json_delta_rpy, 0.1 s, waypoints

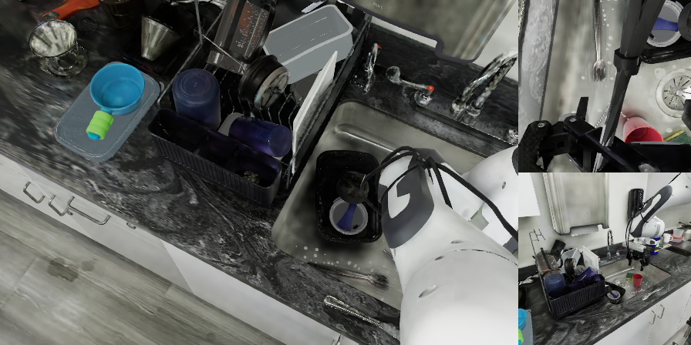R 567 -88 93, -1 16 -99, 100 2 -1, 84. Camera 220 101 1000, 38 12 -92, 32 -95 0

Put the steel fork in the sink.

{"done": true}
